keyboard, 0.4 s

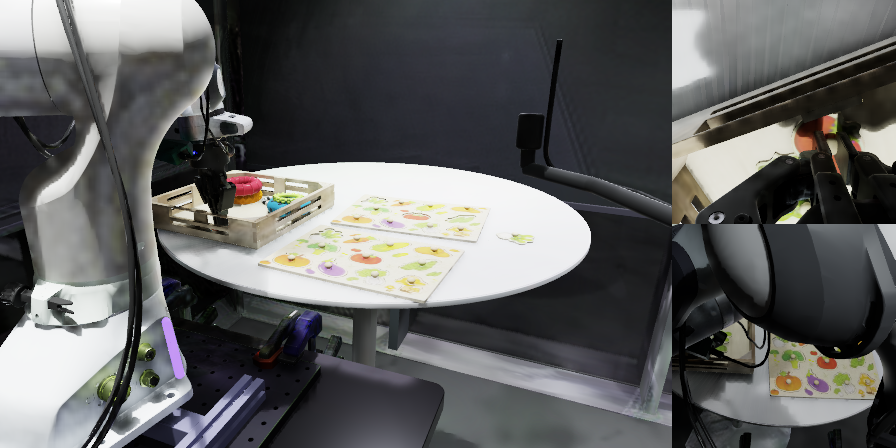R -231 350 1017, 9 100 2, -63 4 77, 12. Camera 371, 0 33 94, 100 0 0

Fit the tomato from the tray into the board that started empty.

> d1 r22 e1 x12
